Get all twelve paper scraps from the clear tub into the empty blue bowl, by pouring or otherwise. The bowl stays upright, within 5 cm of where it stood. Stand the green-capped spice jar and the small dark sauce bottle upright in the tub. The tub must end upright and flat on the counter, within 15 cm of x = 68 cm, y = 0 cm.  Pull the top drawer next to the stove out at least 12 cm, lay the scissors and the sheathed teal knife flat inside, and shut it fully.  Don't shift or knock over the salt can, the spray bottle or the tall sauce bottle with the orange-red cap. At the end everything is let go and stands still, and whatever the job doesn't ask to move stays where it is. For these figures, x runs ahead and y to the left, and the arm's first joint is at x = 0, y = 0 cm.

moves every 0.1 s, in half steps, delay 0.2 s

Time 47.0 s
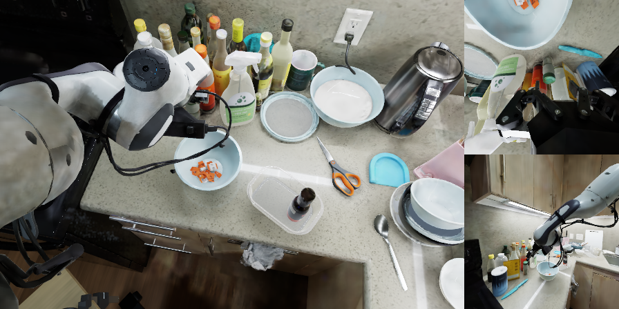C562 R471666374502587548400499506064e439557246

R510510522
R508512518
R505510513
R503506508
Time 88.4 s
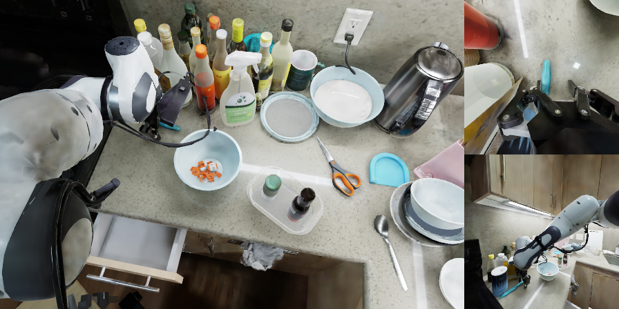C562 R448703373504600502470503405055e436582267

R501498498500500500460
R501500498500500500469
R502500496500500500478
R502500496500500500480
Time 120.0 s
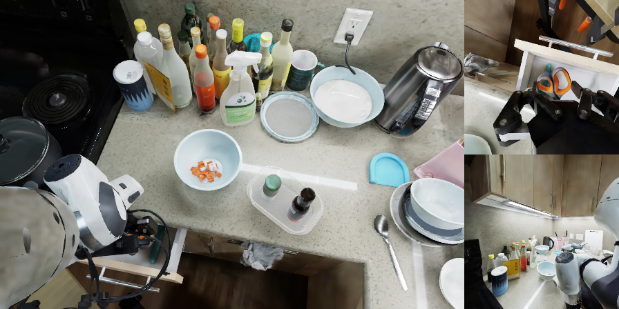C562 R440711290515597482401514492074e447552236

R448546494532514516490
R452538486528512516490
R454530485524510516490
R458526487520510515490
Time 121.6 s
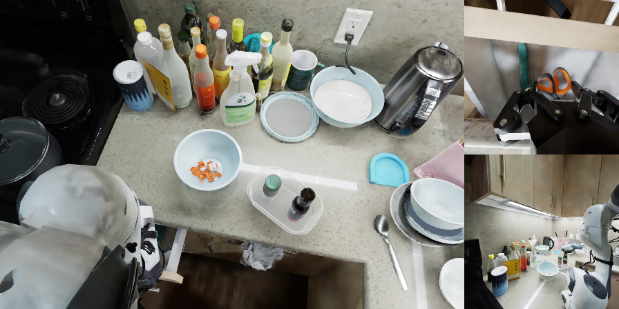C562 R429731299503598521400501508074e455569252

R479502463497500507490
R480500464497500507490
R479498463497500507490
R479496463497500507490
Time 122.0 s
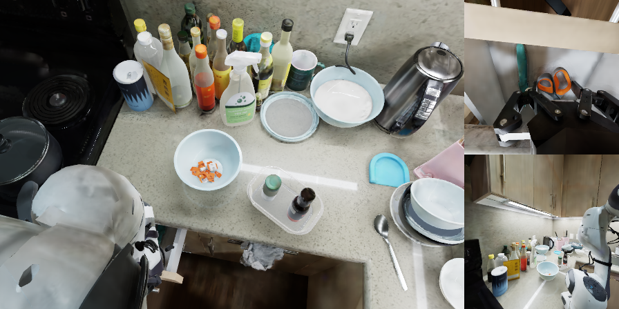C562 R429732299503598521400501508074e457571253

R480496464495500507490
R487496469496500505490
R491494479
R496492490
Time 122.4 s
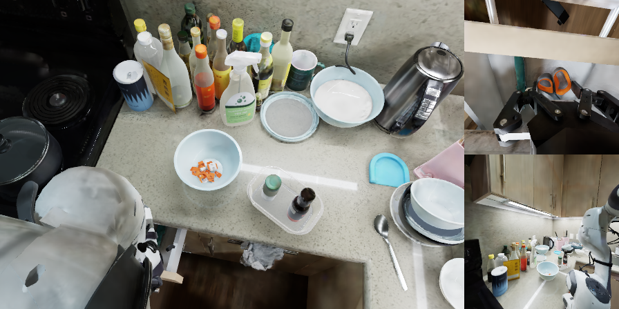C562 R427733296501598520400499508074e457571253

R499492497
R501492503
R503492503
R503492503
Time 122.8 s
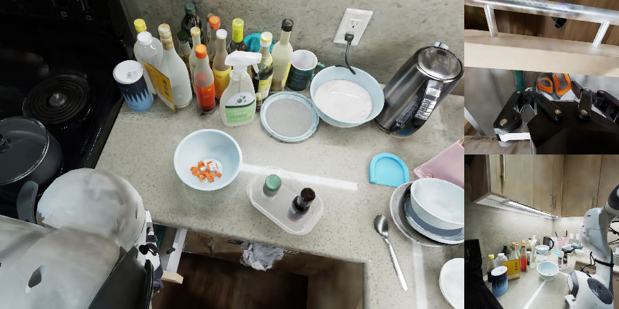C562 R426733294499598519400498508074e458571253

R504494502
hold
hold
hold
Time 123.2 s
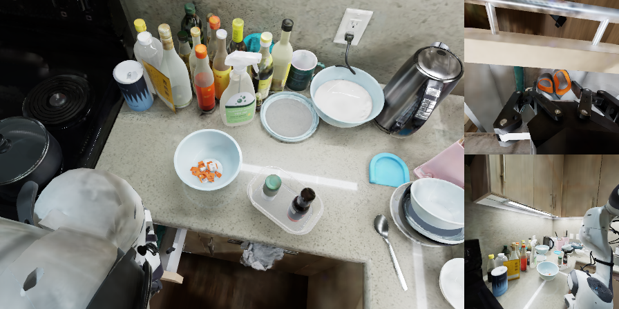C562 R427732295499598519400498508074e457571252

hold
hold
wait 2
R500502500500500500514
R500502500500500500510
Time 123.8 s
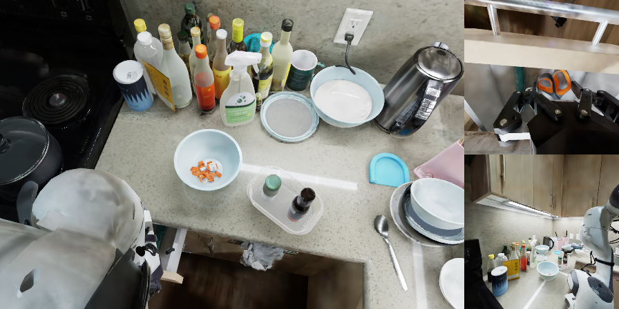C562 R427732294499598519400498508074e457570252

R500502500500500500510
R500502500500500500506
hold
hold
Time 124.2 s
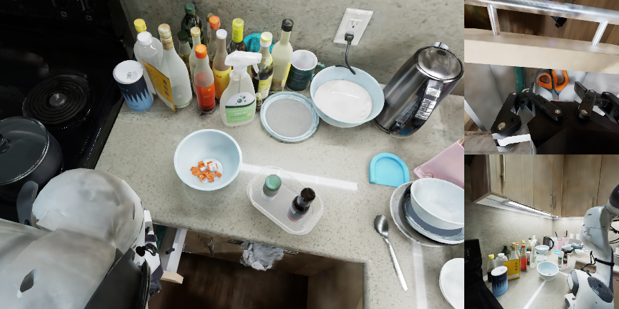C562 R427732294499598519400498508084e457570252

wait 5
R500482500
R500460500
R501434498498502499500
R504414495497504497500
R508414492495504491500
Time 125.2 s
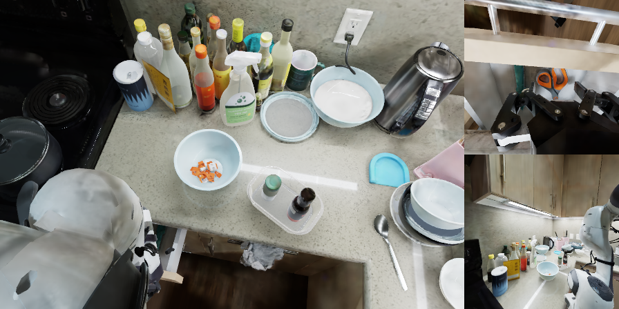C562 R426730294499598519400497508084e456569251

R507422488495504487500
R507436483493504486500
R507448479490504487500
R510456476487502490500
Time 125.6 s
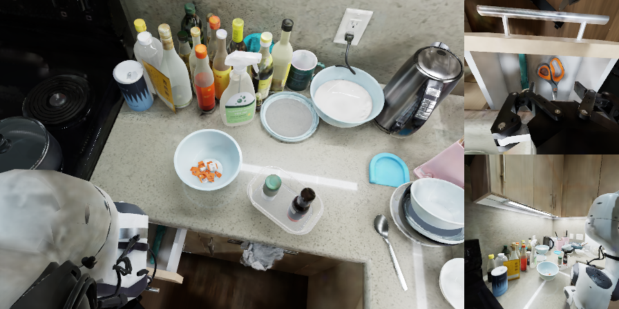C562 R427721295502599517401500513084e448560246

R517464475485502489500
R522468472482500490500
R519470471480498490500
R517472470479496493500
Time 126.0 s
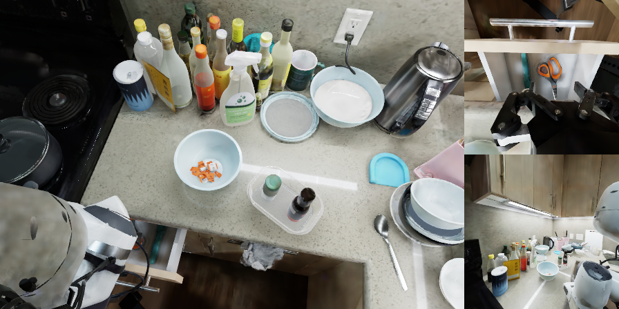C562 R427714293505599511401503517084e442553240

R517472470476496496500
R518472468473494502500
R518474468471494507500
R516472468468494515500
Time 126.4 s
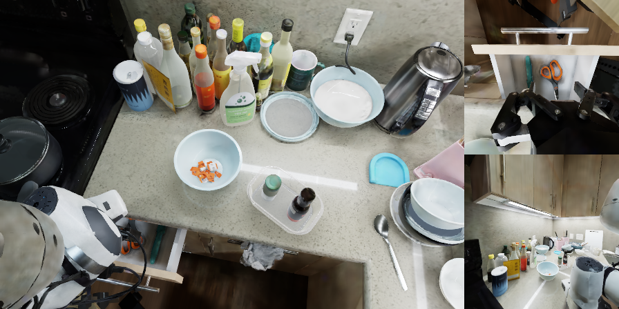C562 R427710292506600501402506517084e441550234

R514472467467494521500
R510468470470498531500
R506466474472502536500
R502464479478504543500
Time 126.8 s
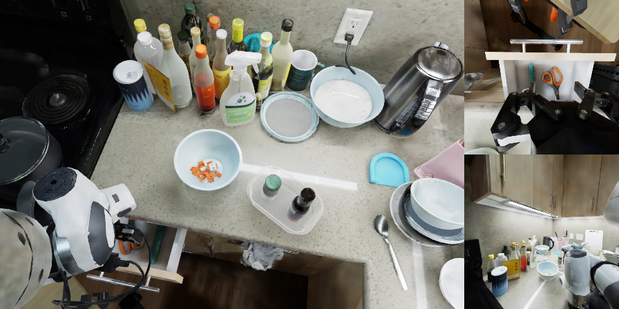C562 R429707288499599489401501517084e443548230

R500460480483504547500
R495458481488504549500
R492456482494504552500
R489466489497500538500
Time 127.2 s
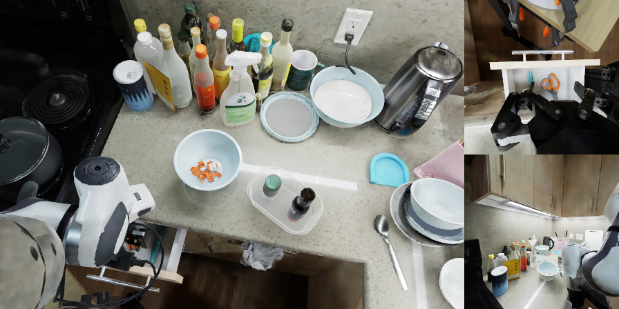C562 R431702284478595479404483523084e447547225

R486476496500498526500
R481482503499496517500
R476484505499496513500
R478486506499496513500
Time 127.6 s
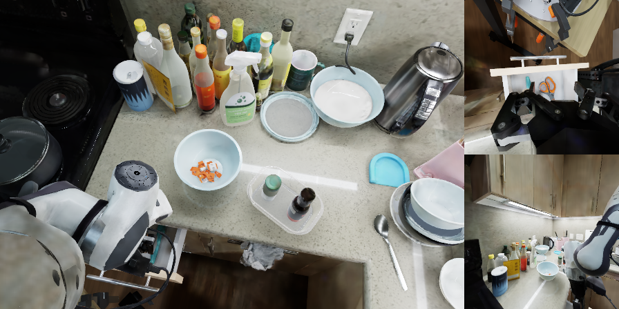C562 R433700282466592479407472525084e450547222

R482486506500496511500
R489490506499496508500
R494492504500498506500
R497496503
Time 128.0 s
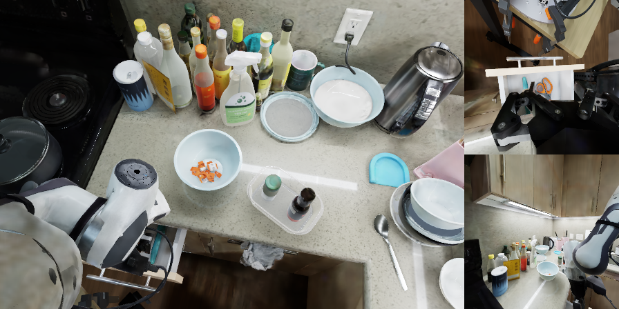C562 R430698282464591478408469524084e450546222

hold
hold
hold
hold
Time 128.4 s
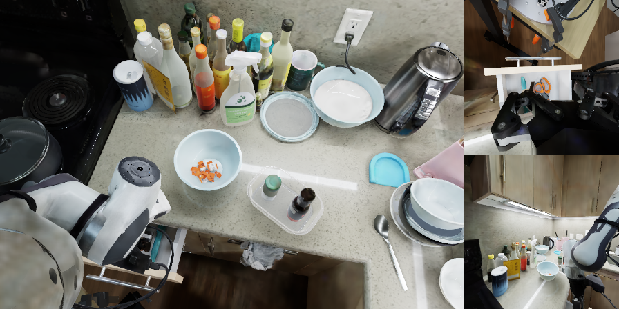C562 R430698283462590478408468523084e450546222

hold
hold
hold
hold
